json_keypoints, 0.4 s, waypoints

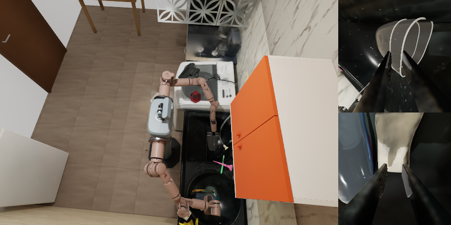R 442 -625 -112, -15 -18 -97, 3 -98 17, 27. L 528 79 -59, 20 -52 -83, -1 85 -53, 20. Camera 112 -526 1826, -4 39 -92, 100 9 0
{"right": {"points": [459.8, -603.7, 4.3, 441.0, -601.5, -116.5, 442.6, -648.2, -108.3]}, "left": {"points": [503.8, 141.0, 40.4, 528.2, 95.8, -69.8, 528.4, 62.1, -48.8]}}

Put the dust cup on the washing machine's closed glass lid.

{"right": {"points": [459.8, -603.8, 4.4, 441.1, -601.4, -116.5, 442.5, -648.3, -108.3]}, "left": {"points": [505.8, 139.6, 43.2, 529.9, 85.4, -61.6, 530.1, 68.5, -50.9]}}
